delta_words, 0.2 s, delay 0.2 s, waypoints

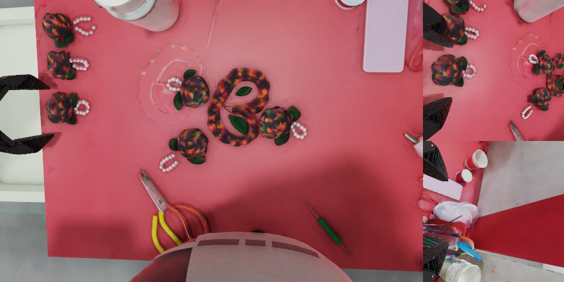R 327 616 -15, -19 59 78, 97 0 24, 92. L -392 821 -75, 55 84 2, 4 0 -100, 79. Camera 870, -11 98 -15, 99 12 0

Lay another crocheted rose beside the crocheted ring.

L left 1 down 35 near 1 tipaway 0 close 1
